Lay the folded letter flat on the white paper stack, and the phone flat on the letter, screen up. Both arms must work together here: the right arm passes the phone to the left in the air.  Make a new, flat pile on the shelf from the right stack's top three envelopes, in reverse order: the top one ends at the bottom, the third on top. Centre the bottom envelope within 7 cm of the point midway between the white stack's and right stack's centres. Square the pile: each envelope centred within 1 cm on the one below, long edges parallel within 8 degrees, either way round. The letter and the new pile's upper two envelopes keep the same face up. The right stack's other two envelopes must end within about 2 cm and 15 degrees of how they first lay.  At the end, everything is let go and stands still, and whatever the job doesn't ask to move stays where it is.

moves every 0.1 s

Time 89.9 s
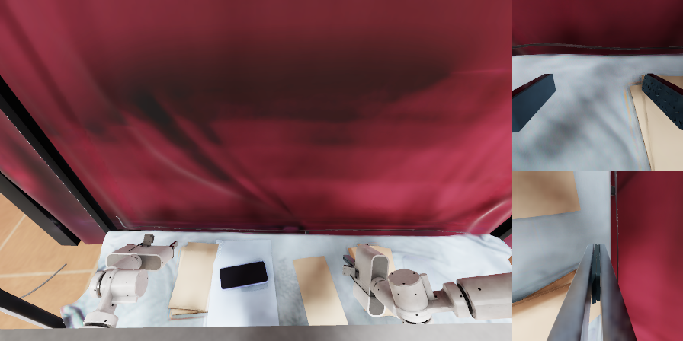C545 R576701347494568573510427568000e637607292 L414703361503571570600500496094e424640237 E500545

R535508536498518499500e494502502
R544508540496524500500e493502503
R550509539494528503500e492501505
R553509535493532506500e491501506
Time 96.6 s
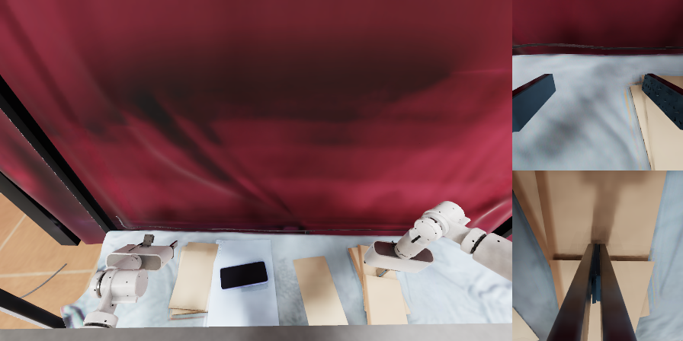C545 R604713338501600509598501483000e646611281 L414703361503571570600500496094e424640237 E500545

R501493501
R500497495503495500514
R498498488506490500507
R499499488506491499500
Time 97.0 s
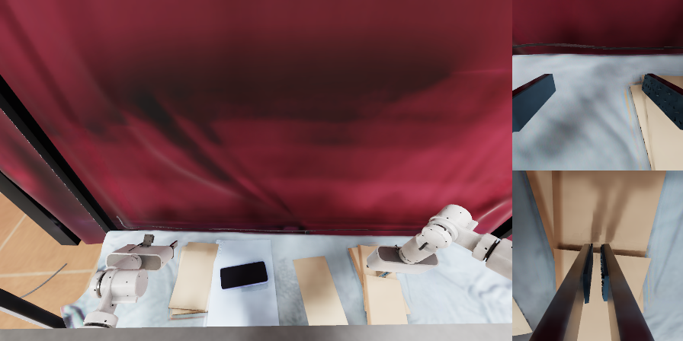C545 R604711335500599515600501492006e650609278 L414703361503571570600500496094e424640237 E500545

R500499488506491499500
R499499488507490499500
R499500488507491498500
R499499487507490498505
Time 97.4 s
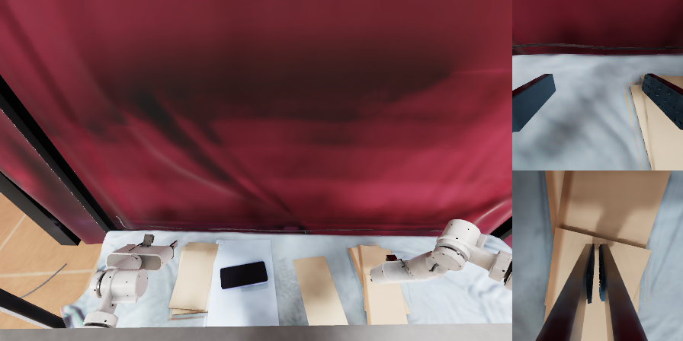C545 R603710330499597525600500507005e655608272 L414703361503571570600500496094e424640237 E500545

R499499486507489499505
R499499488506490499500
R499500487507491498500
R499499487508490497500
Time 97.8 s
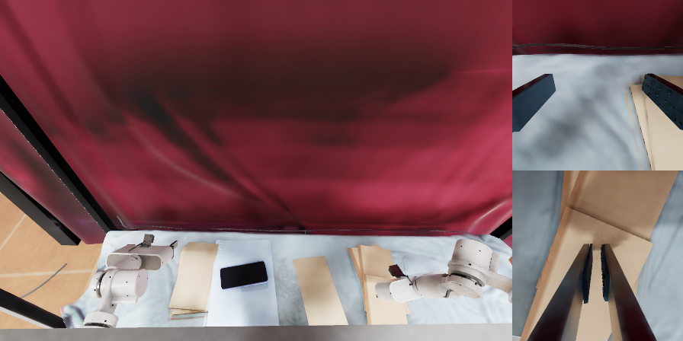C545 R602710326497594534598497519008e660607267 L414703361503571570600500496094e424640237 E500545

R499499487506490497500
R499499487506491497507
R498499487508491497507
R498500487508491496500e505497493
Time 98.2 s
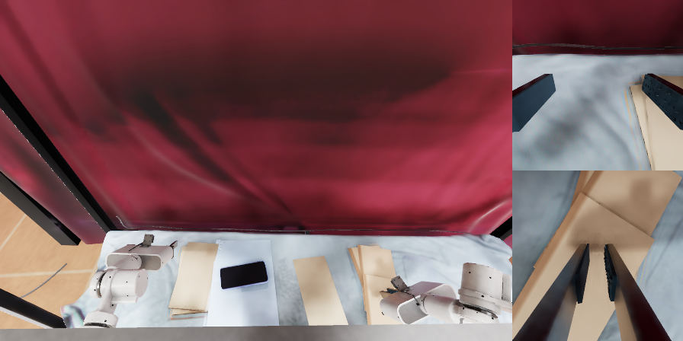C545 R602709319495589545593488534015e662606260 L414703361503571570600500496094e424640237 E500545

R499500487507491496500e504497495
R498498487507490496500
R498498488508491496500
R498499486508491496507
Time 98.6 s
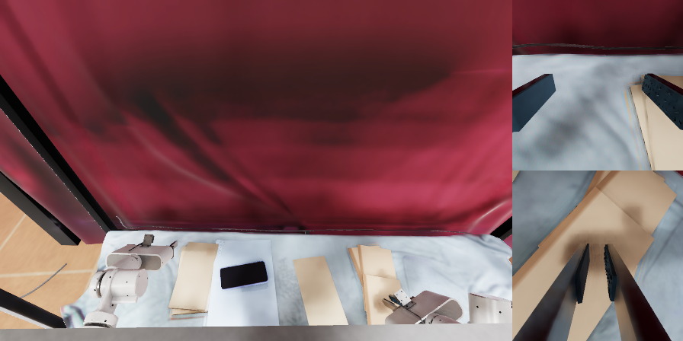C545 R601708315494584554588479543015e664606256 L414703361503571570600500496094e424640237 E500545

R498499486507490496507
R498500486507491496500e501501492
R498499486508492495500e500503493
R498498487508491494500
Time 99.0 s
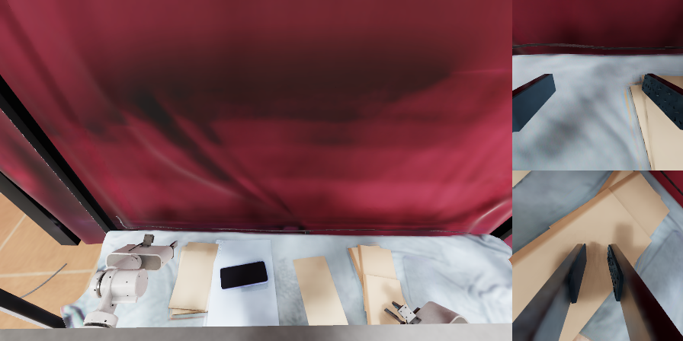C545 R601708309492578562579467552022e664607252 L414703361503571570600500496094e424640237 E500545

R498499487507492495500
R498499487507492495507
R497499487508492494507
R498499487508493494500
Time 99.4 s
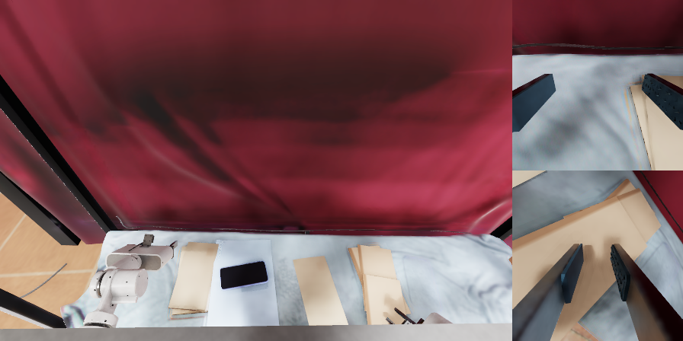C545 R600707303489570571568453556028e663610245 L414703361503571570600500496094e424640237 E500545

R498499486508493494500e494508494
R498499486508493493500e493509497
R496498487508493493500
R497498487508493494506
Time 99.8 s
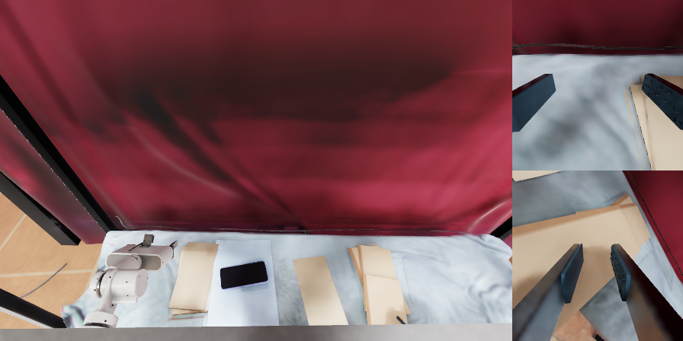C545 R599706297488561578557440556030e661613241 L414703361503571570600500496094e424640237 E500545

R497499486508493494506
R497499487507494494500
R497499487507494494500
R497499487508494493500
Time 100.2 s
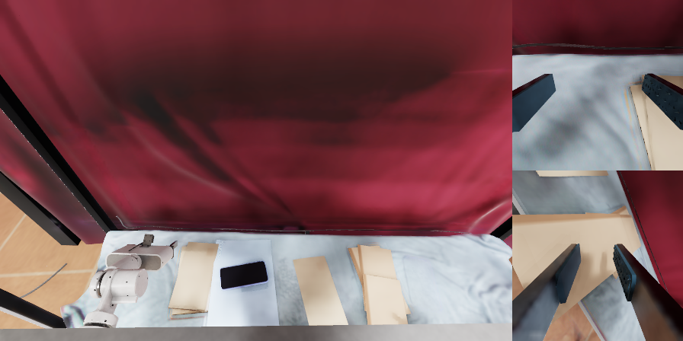C545 R599706292486553584545428553034e658616236 L414703361503571570600500496094e424640237 E500545

R498499487508494493500e491510494
R497499486508494493500e490510494
R497499487509494493500
R498499488508496493500
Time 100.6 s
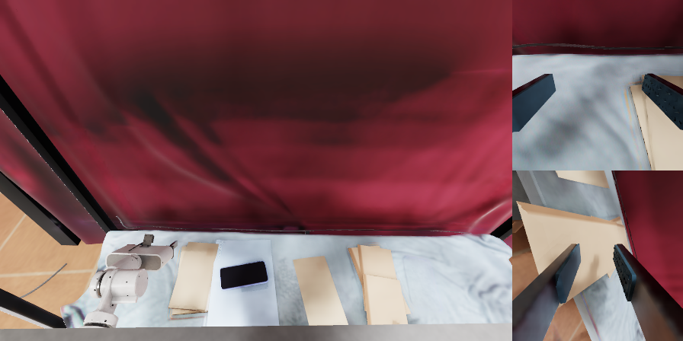C545 R598705286484544589532417546034e654620232 L414703361503571570600500496094e424640237 E500545

R497499487508496493500
R497500487509496492500
R497500488508496492500
R497502489507497494500
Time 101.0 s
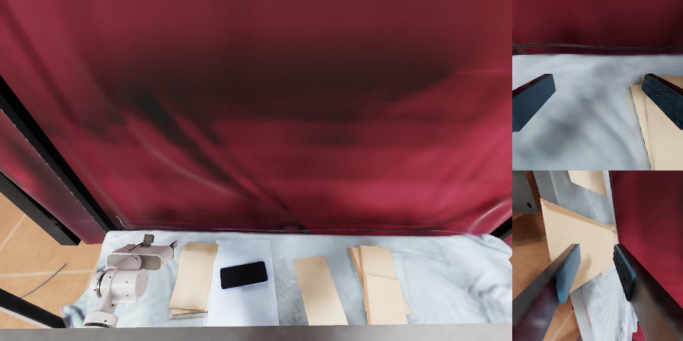C545 R597705281483534592519409537034e648624226 L414703361503571570600500496094e424640237 E500545

R498504490506497494500
R498503493504498496500
R499504495503499498500
R499507496502499498500
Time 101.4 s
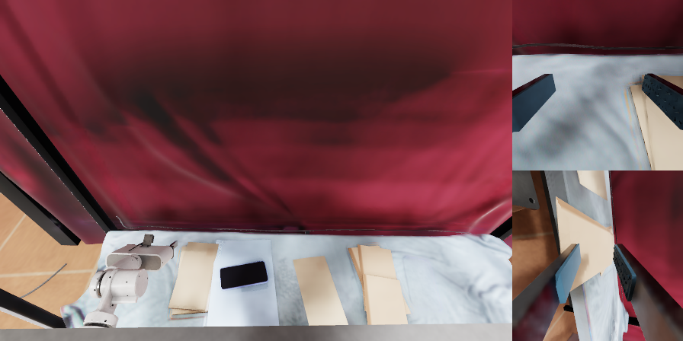C545 R597706278482530594514406532034e643627223 L414703361503571570600500496094e424640237 E500545

R499507497502499498500
R499506497502499498500
R499506497502500498500
R499506498
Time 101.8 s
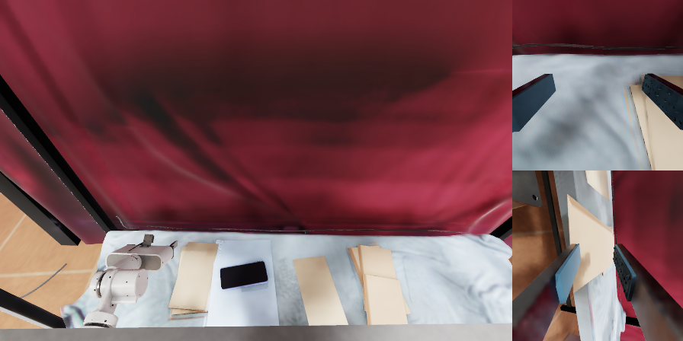C545 R596710276482527595510405529034e638630221 L414703361503571570600500496094e424640237 E500545

R498505498501499499500
R499504498502499499500
R500503499
R499503499501500499500
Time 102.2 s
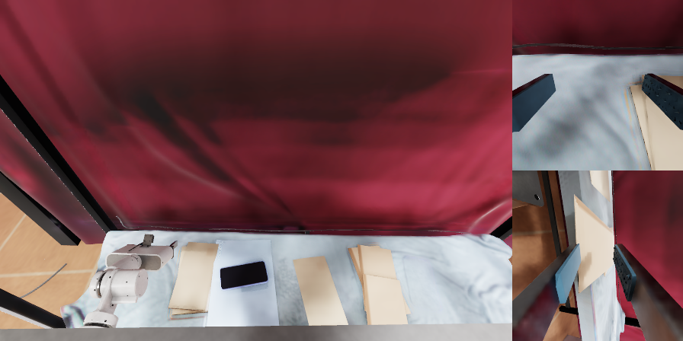C545 R596711276482526595509404528034e635631220 L414703361503571570600500496094e424640237 E500545

R499503498
R499503498501500499500
R500503499
R500503499501499499500
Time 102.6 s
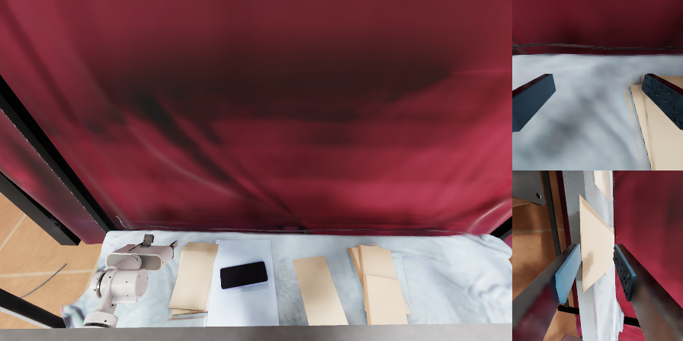C545 R596713275482525595507404526034e632632219 L414703361503571570600500496094e424640237 E500545

R500503499
R499503499
R499503499501500499500
R500503498
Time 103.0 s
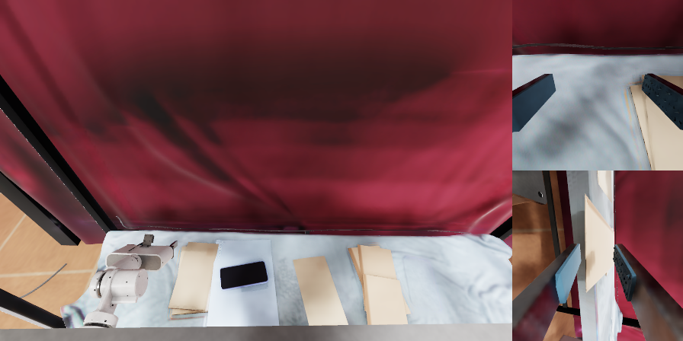C545 R596714275482524595506403525034e629633219 L414703361503571570600500496094e424640237 E500545

R499503498501500499500
R499503499
hold
hold
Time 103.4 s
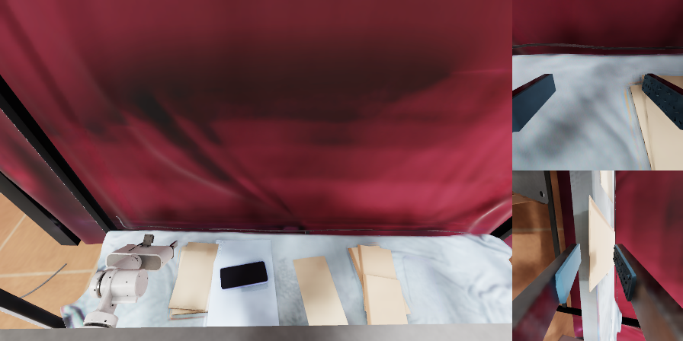C545 R596715274482523596505403524034e627634218 L414703361503571570600500496094e424640237 E500545

hold
hold
R499503505500500500495
R498505511500500500495
R497506512
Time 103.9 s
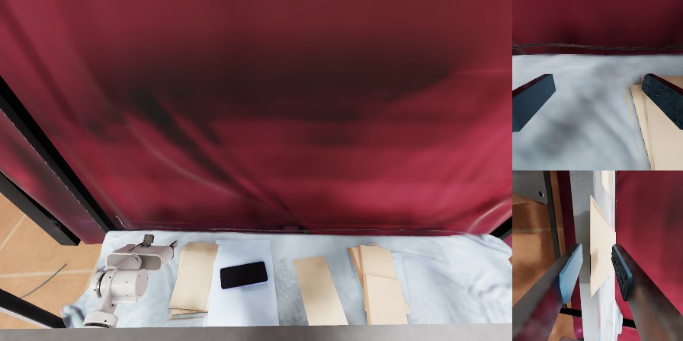C545 R595716277482523596505403525030e626635219 L414703361503571570600500496094e424640237 E500545

R497506512
R497506512
R497505511
R498502506500500500482
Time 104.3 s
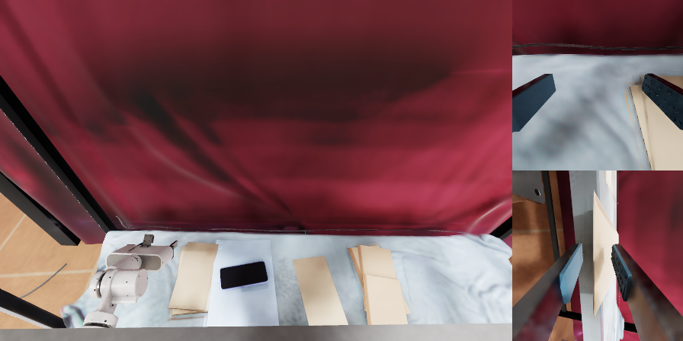C545 R594718281482523596505403524025e624636222 L414703361503571570600500496094e424640237 E500545

R500499501500500500482
R500494500500500500487
R500490500500500500493
R501488500500500500491
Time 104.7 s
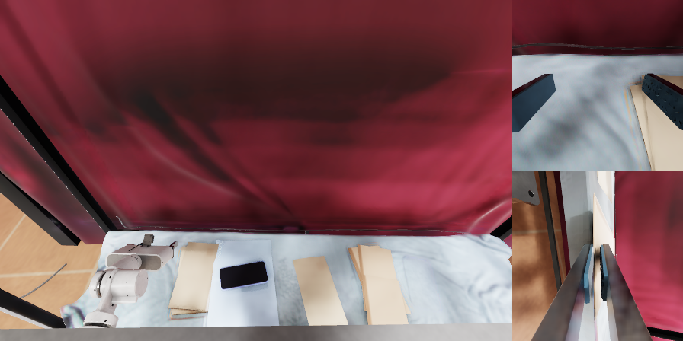C545 R593715282482523596505403524005e628635222 L414703361503571570600500496094e424640237 E500545

R502487500500500500493
R502487501
R501488501
R501488501
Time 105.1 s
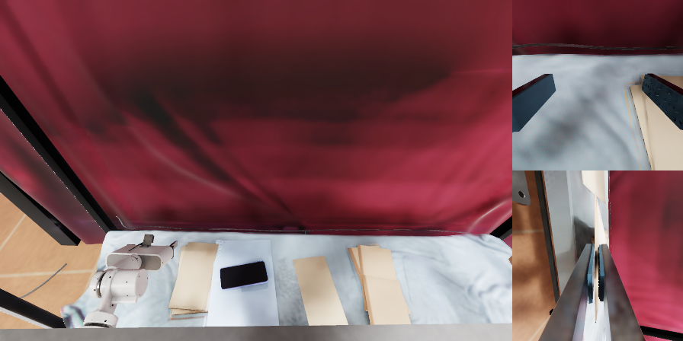C545 R594709282482523596505403524003e635632223 L414703361503571570600500496094e424640237 E500545

R501487501
R501487502
R501488502
R501488501
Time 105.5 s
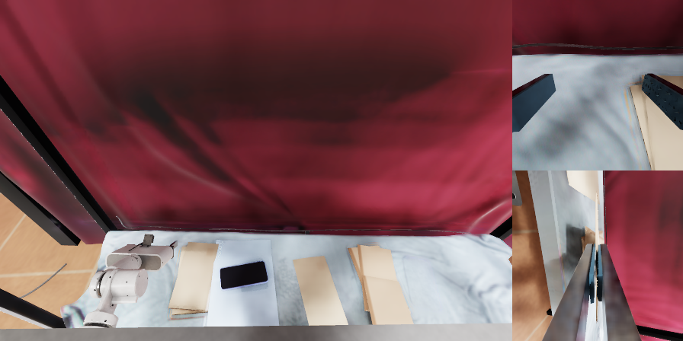C545 R594703283482523596505403524001e641629224 L414703361503571570600500496094e424640237 E500545

R501487501
R501492501
R501493501
R501489502
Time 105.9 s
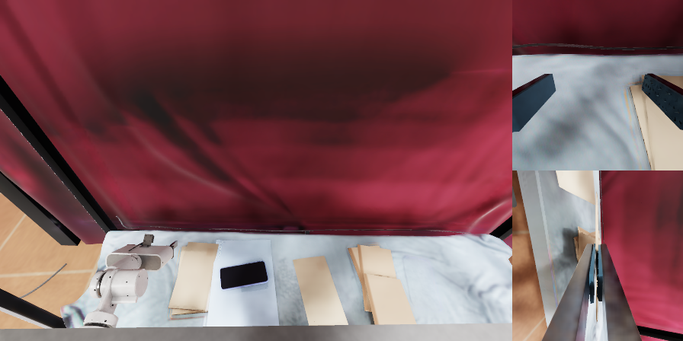C545 R594699283482523596506403524001e644627225 L414703361503571570600500496094e424640237 E500545

R501487502
R501493501
hold
hold
